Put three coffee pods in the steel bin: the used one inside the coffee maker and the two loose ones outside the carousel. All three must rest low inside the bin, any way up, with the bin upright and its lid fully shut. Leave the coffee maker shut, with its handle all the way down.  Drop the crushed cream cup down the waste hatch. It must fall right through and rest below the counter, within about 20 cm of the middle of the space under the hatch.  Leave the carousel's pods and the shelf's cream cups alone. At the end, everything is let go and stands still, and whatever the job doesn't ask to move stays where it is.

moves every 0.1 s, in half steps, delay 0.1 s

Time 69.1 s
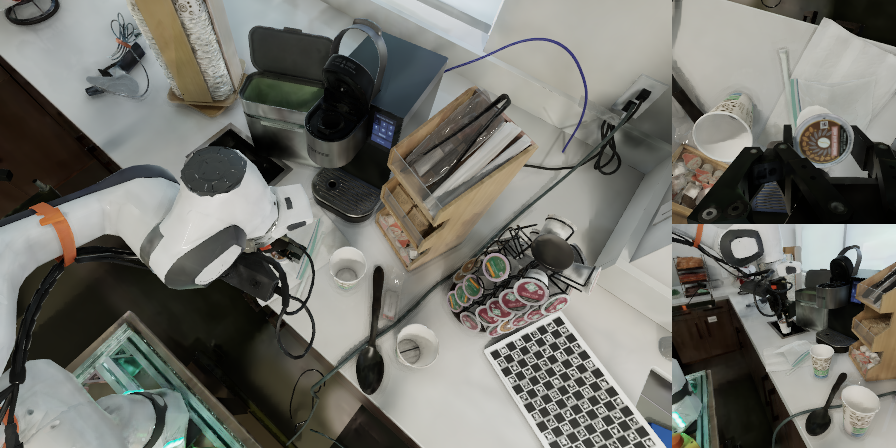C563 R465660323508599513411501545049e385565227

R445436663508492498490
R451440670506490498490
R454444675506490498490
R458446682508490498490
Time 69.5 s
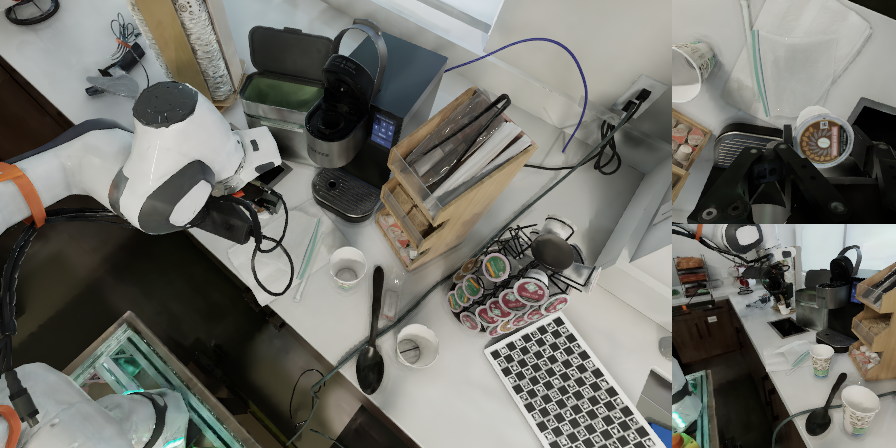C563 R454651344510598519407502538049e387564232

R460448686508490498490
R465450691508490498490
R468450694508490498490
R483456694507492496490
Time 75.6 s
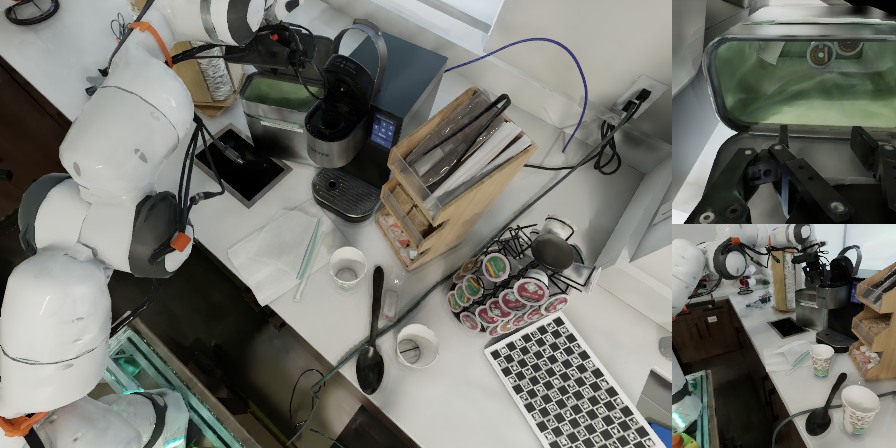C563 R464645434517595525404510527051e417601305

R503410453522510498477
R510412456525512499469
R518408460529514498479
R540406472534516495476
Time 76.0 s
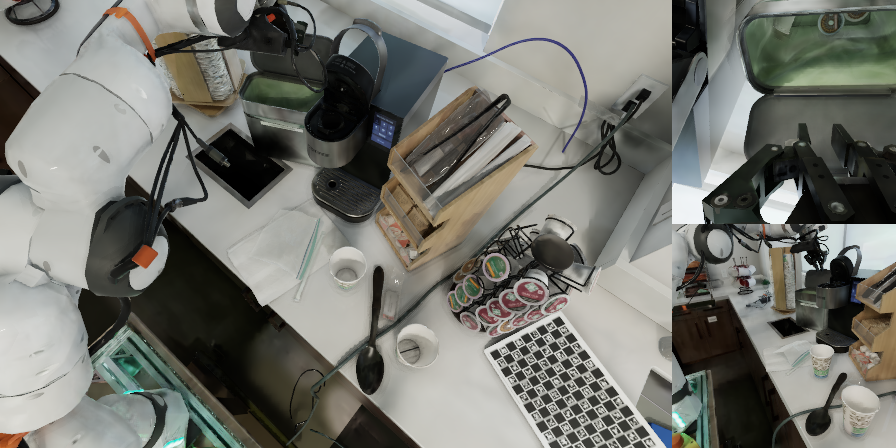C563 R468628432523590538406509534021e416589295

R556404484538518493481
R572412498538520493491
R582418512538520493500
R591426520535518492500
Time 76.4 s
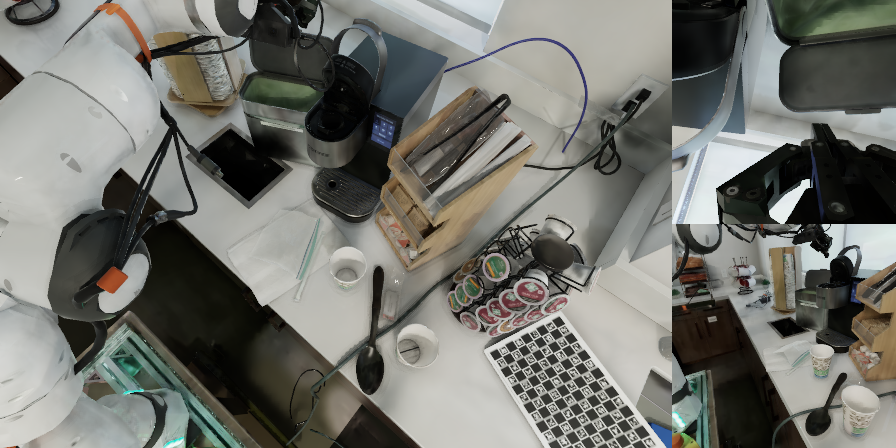C563 R478611433532579553411506545000e416584289

R596430525535518492500
R602446517527514494500
R609462509522510496500
R607484496512506499500
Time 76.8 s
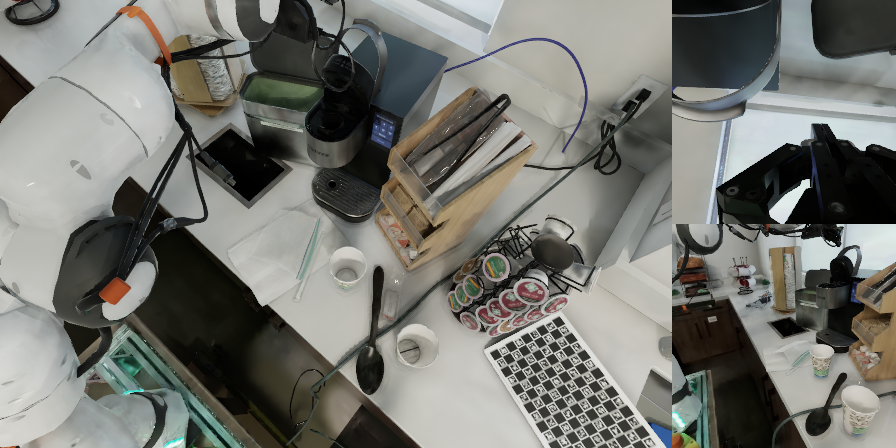C563 R493600434540567562415502553000e418585289

R603498489508502500500
R592508488
R584514487502494501500
R564524490502492501500
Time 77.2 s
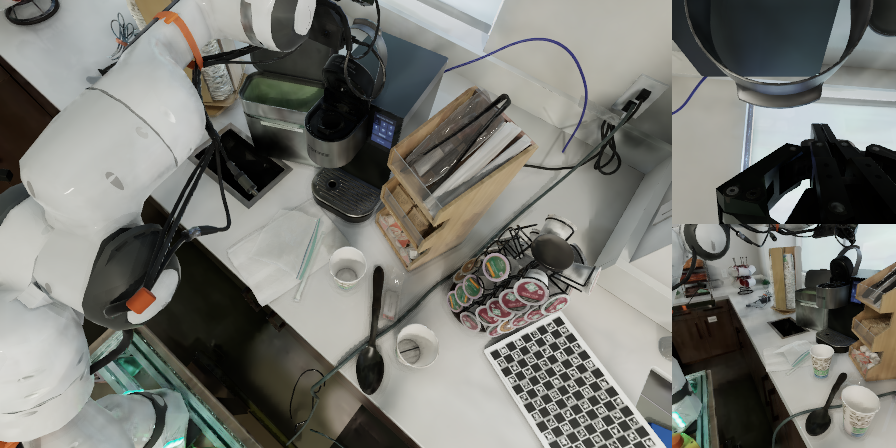C563 R509600430544565562418501557000e424588290

R546532493502492501500
R520532488499492502500
R499528482493492506500
R479520469488492510500
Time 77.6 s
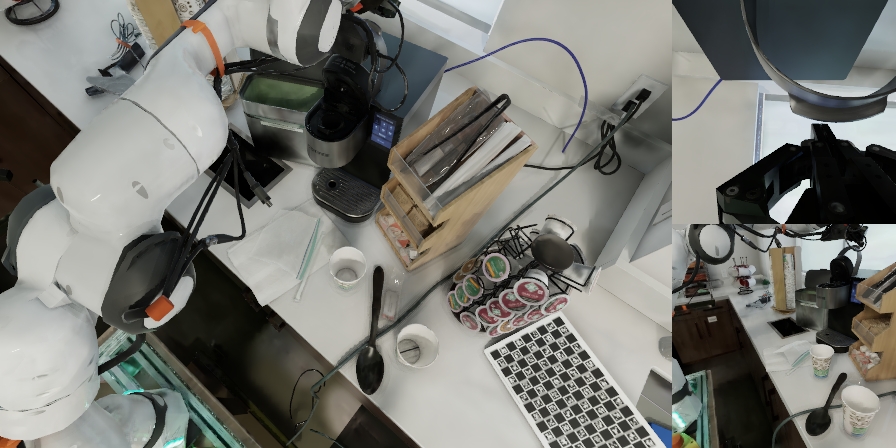C563 R517603427544565562418501558000e427590290

R465512456485492513500
R451506439480492516500
R442502427476492519500
R435500417474492520500
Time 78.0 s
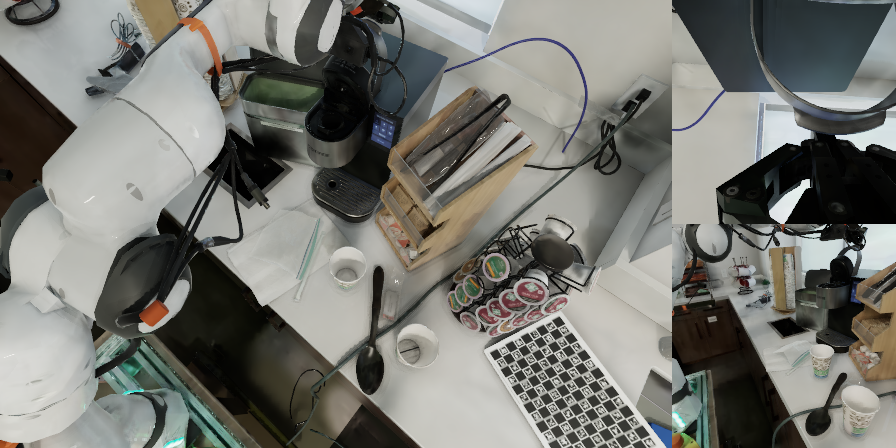C563 R515605424542569559418501558000e426588288

R431504410473492520500
R424518401471492521500
R418528394471490521500
R415538391473490520500
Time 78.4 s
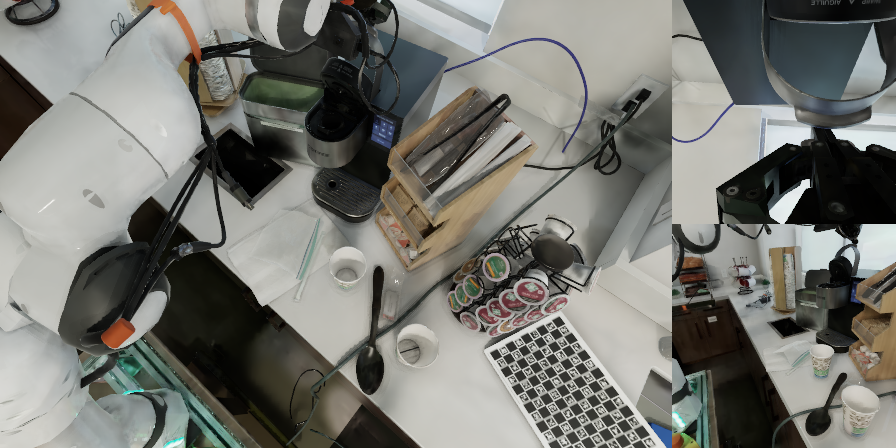C563 R510600415538575553419501558000e423583283

R412548388474490520500
R411560386474492518500
R411568384474492518500
R411576386476492517500
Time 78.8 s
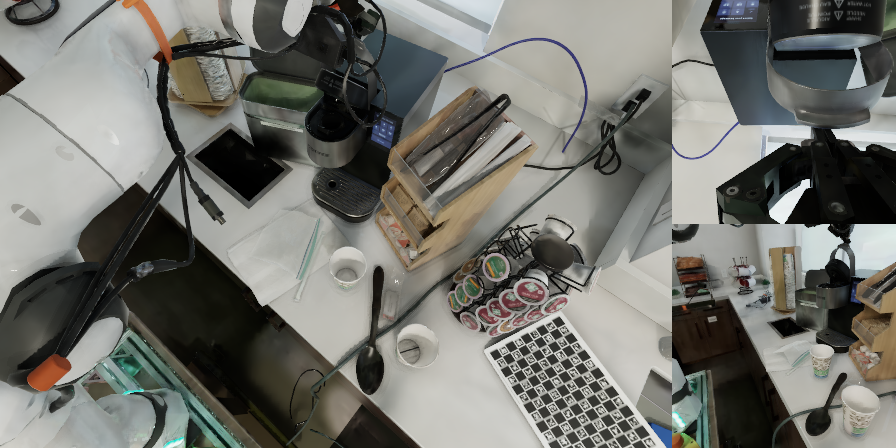C563 R503601404534581548418501558000e418575275

R412578390480492516500
R416580395482492516500
R421580400483492513500
R429580410486492510500
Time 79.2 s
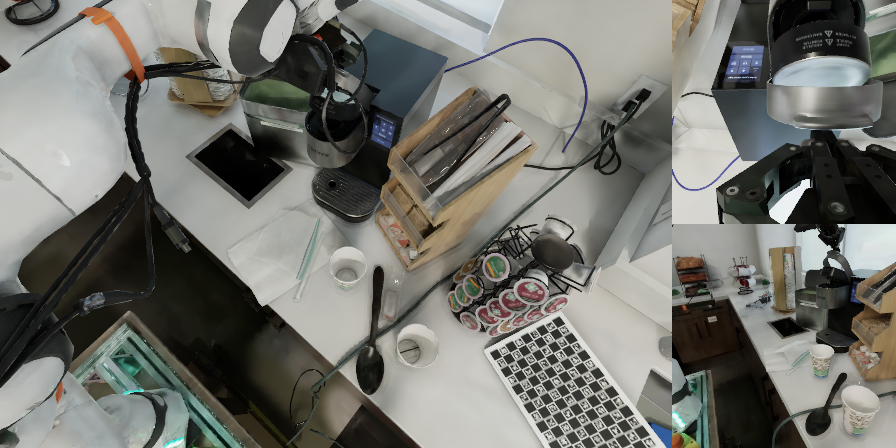C563 R495609392530586541418501558000e411570266

R436578421488492510500
R444570435492492509500
R453562445493492506500
R460554455495492505500
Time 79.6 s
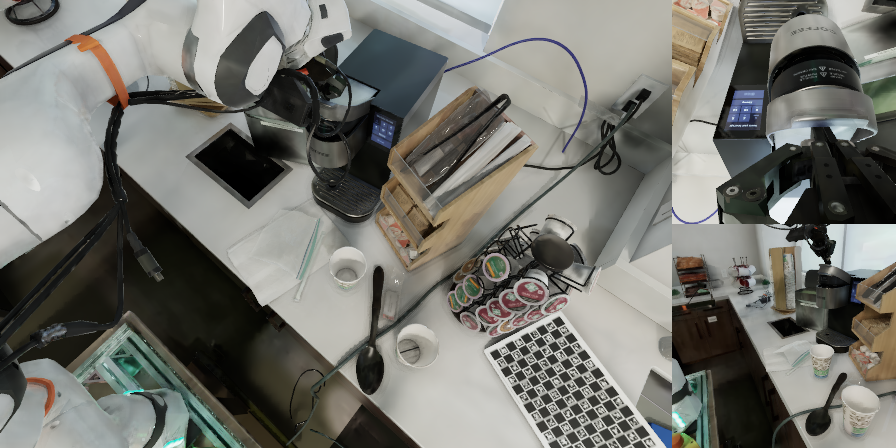C563 R489619383526589536418501557000e407567260

R466548462497492505500
R470546467497492505500
R473544472497494505500
R476542476499494502500
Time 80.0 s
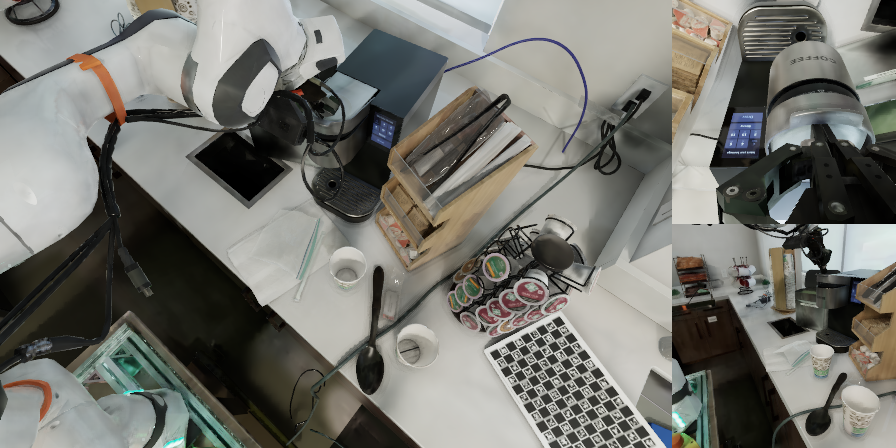C563 R487626379525591534418501557000e405566257

R477540477499494502500
R480528481499494502500
R500500500500500500500
hold
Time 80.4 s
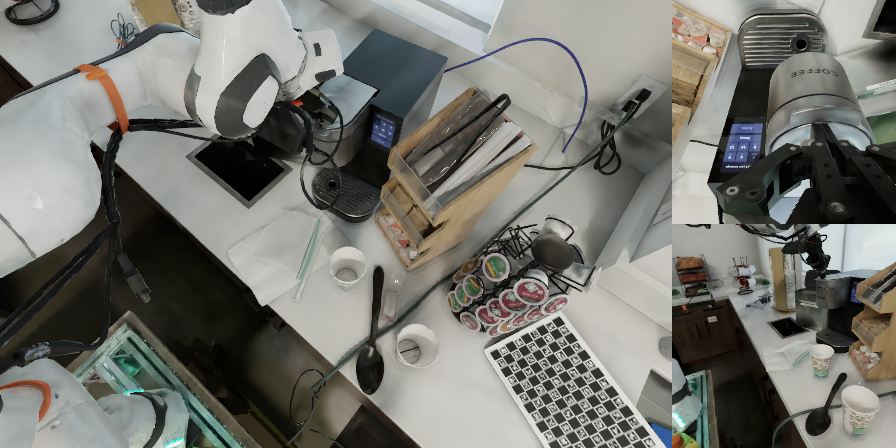C563 R486629378524591534418501557000e404566257

hold
hold
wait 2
R497474503
R497448503
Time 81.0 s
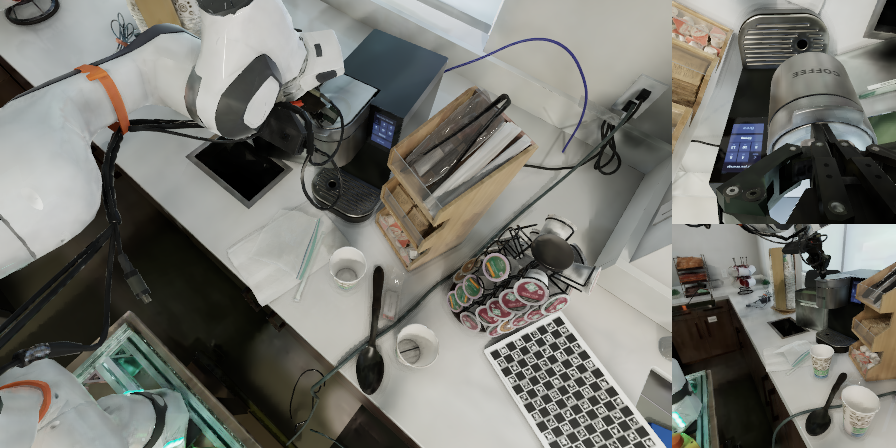C563 R486629378524591534418501557000e404566257

R490434517502496499500
R482432530504494499500
R465454566509488495500
R453478597512482492500
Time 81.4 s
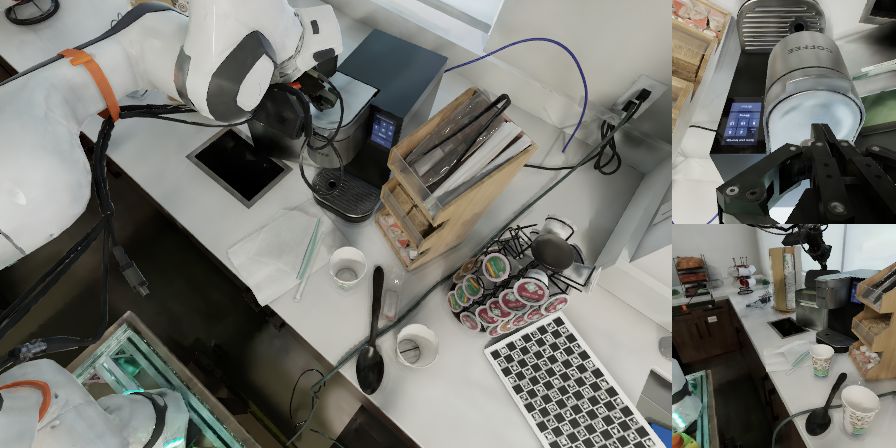C563 R486620382526589537417501556000e404566257

R447500627518478489500
R450512645521476486500
R454516652523474485500
R458514653522474483500
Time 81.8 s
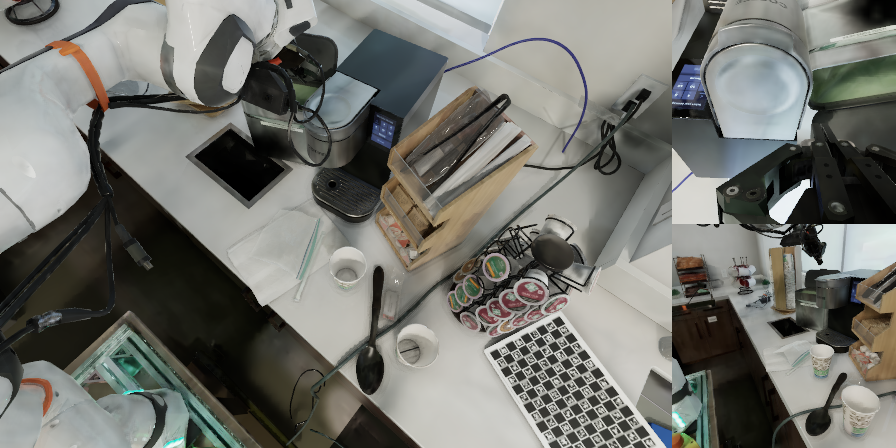C563 R477618399527583549412500547000e405567262

R460508653522474483500
R462506652522474483500
R472506649520476484500
R482506649518480484500
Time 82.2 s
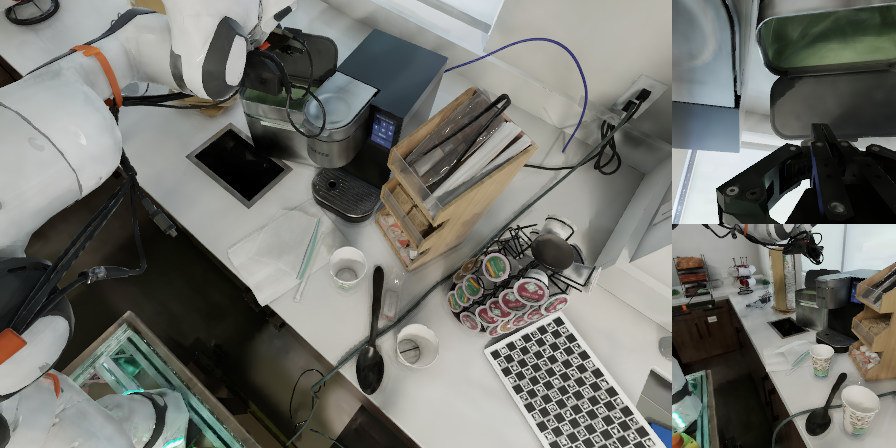C563 R468619421526574562407502537000e409572272

R497508644513486488500
R510508643512490490500
R518508636510494493500
R523506633509498495500
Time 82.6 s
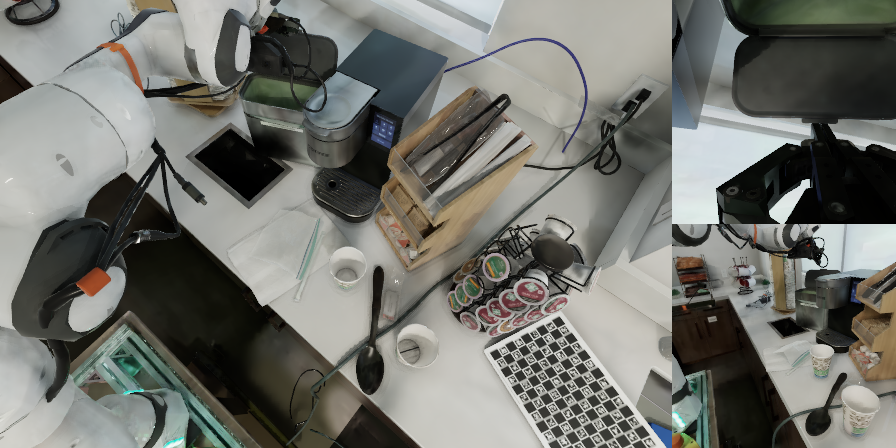C563 R465621440525569568405504530000e413580284

R524510622507500496500
R524514612
R523530587504502499500
R521544565
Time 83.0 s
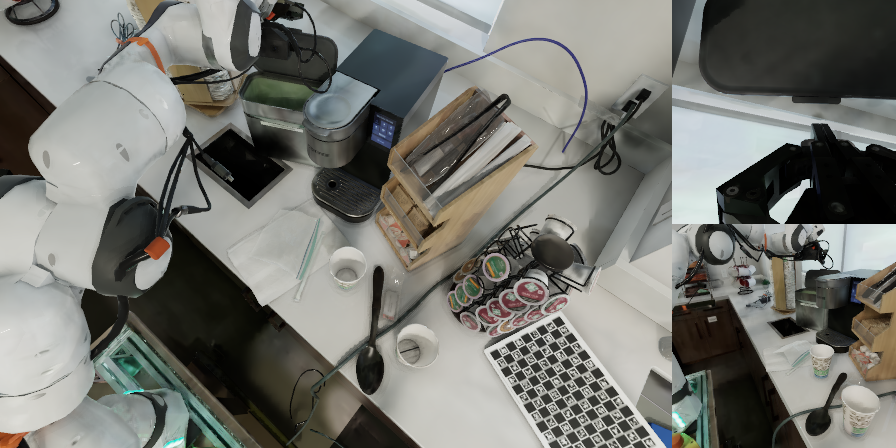C563 R466623456525565572404505529000e417592297

R519556538
R516558518
R510534493
R505512474498502499500
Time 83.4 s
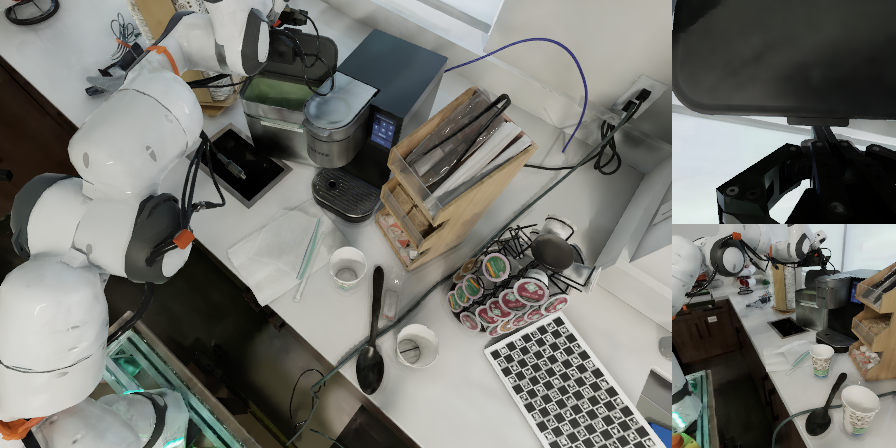C563 R467631461525565572404504529000e418600303

R498498451494502500500
R493488433492502500500
R490486415488502501500
R487492404485502504500
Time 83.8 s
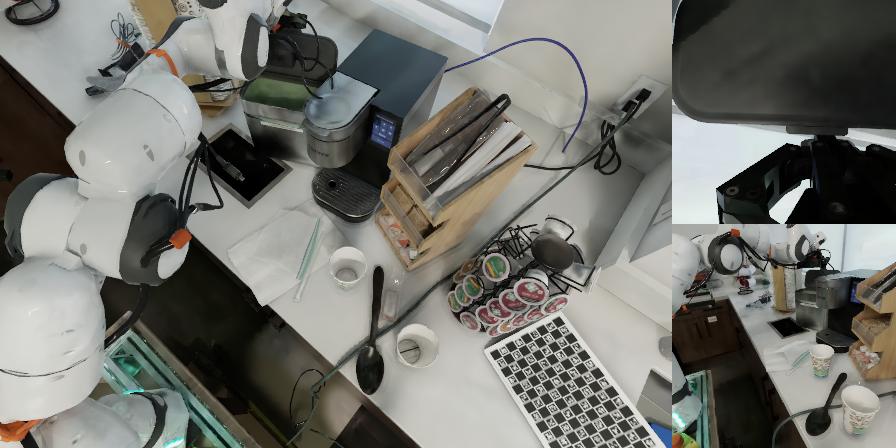C563 R467631459525565572404505529000e418597301

R484502394481502505500
R480514387477502509500
R475526384476502511500
R473534383476502511500
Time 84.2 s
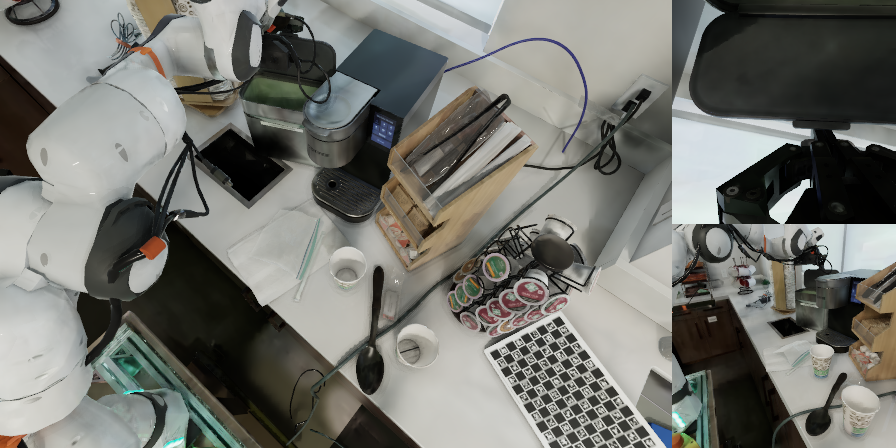C563 R466629450525569568405506529000e416588294

R469524376476500511500
R465510369476500511500
R458490360474500512514
R454474353474500512507
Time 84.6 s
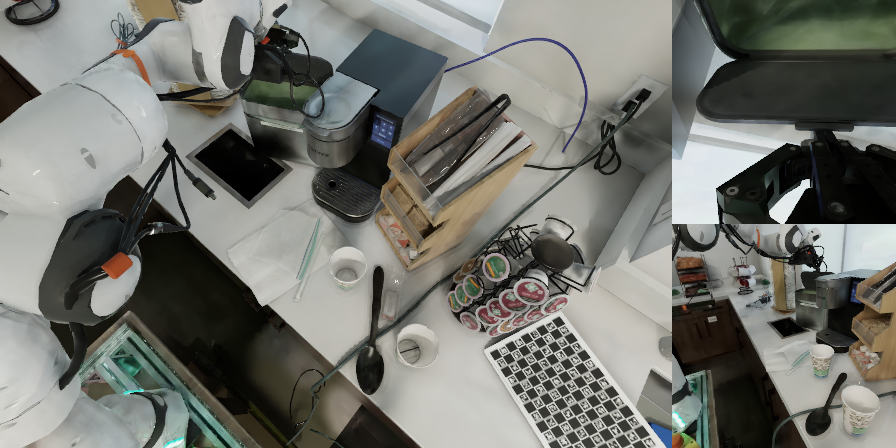C563 R463631438523575562405504531001e413580286

R449470358476500511522
R447474365476500511512
R449484379476500511531
R452494391478500510522
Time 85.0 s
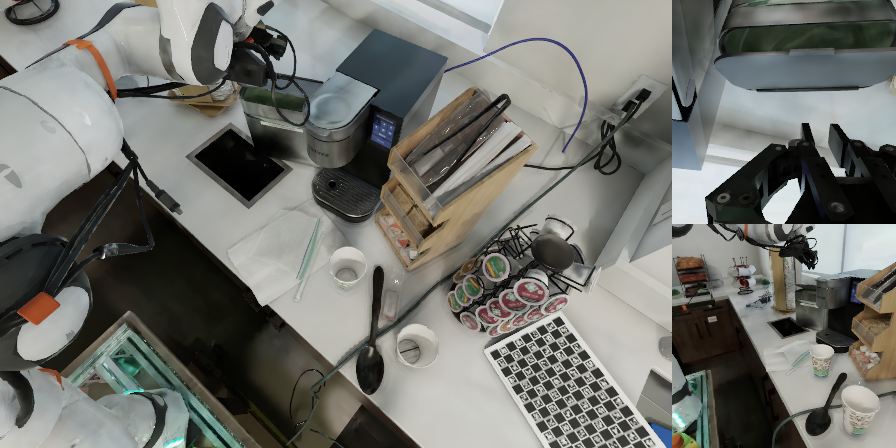C563 R458625422521582554406503533021e408573275

R456498402480500512533
R457498408480502512528
R458498412481504514535
R457494415483504513526
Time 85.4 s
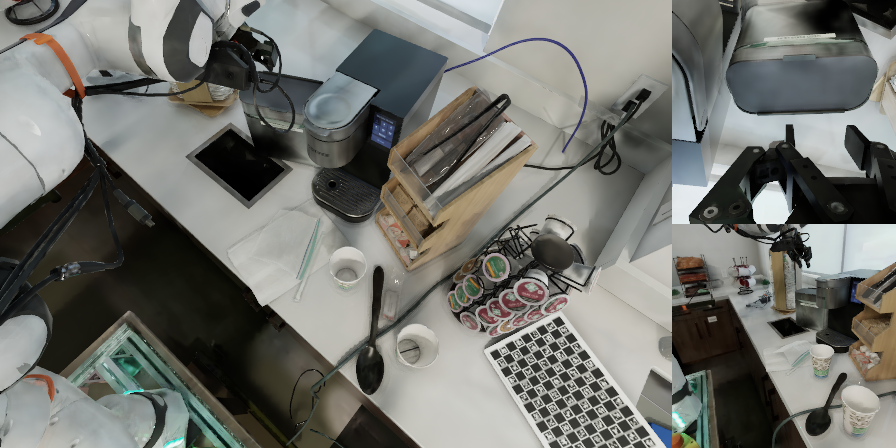C563 R453623411519587547406502534051e404569267

R459494420485504513528
R462496426486504510520
R471500442488504510510
R477504457491502507500
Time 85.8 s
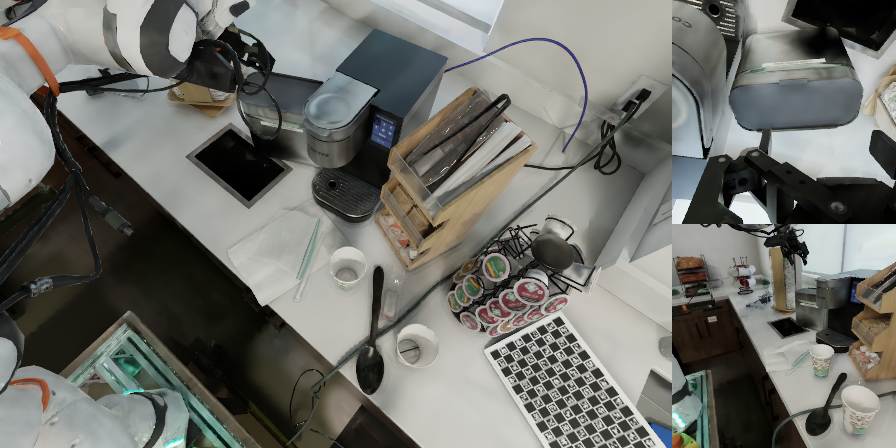C563 R449621403516590541406501535084e402567263

R483508469493502506500
R487510475495500505500
R487510477495500505500
R487508477495500505500
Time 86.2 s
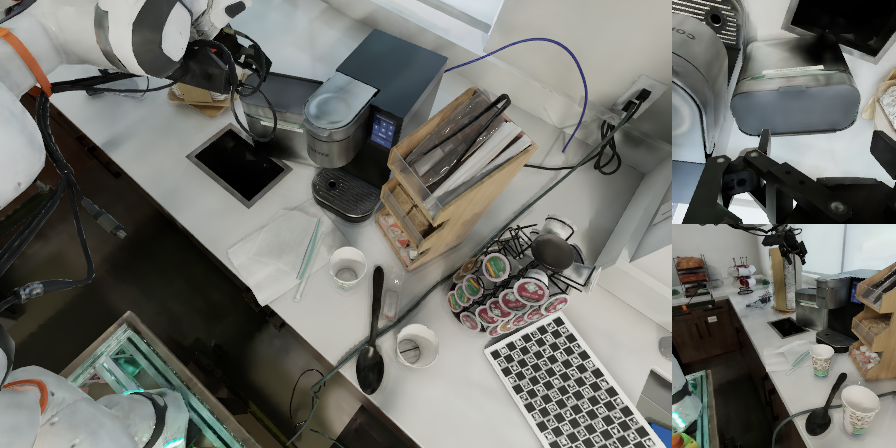C563 R448620401516590540407501536084e401566261

R490504480
R492500486
R495500491
R499500496
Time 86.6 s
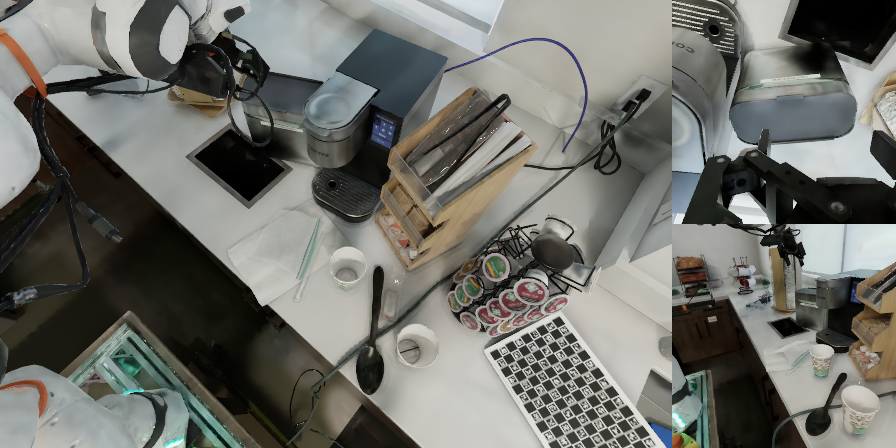C563 R446621399514591538407499537084e400566260

hold
hold
hold
hold
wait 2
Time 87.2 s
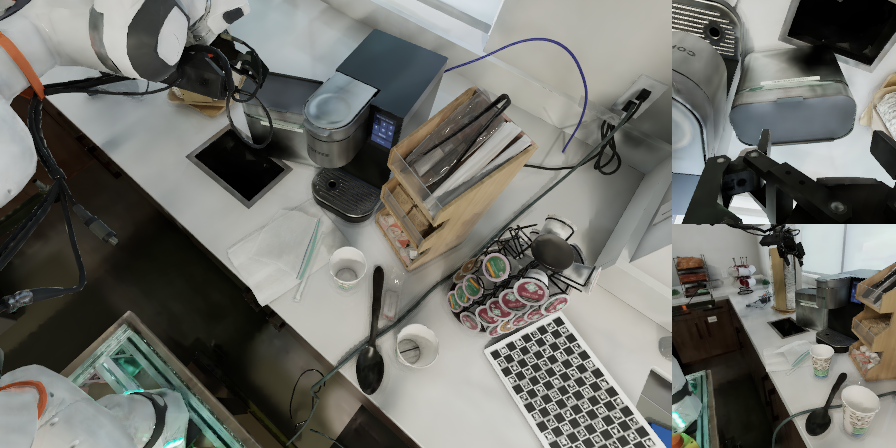C563 R446621398514592538407499537084e400566260

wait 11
R501498504
R501498504
hold
hold
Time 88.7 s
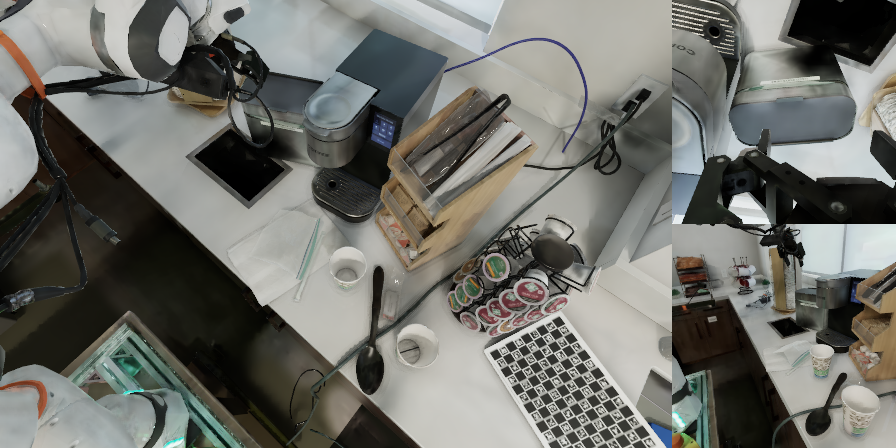C563 R446621398514592538407499536084e400566260

hold
hold
hold
hold
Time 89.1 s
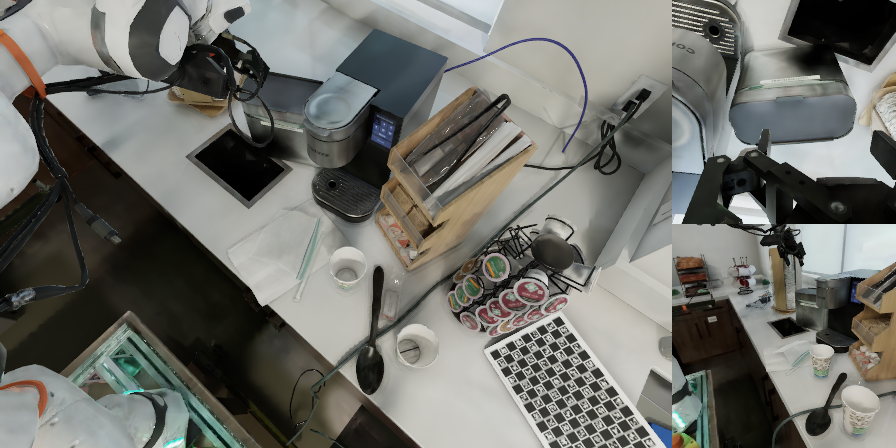C563 R446621399514592538407499536084e400566260

done
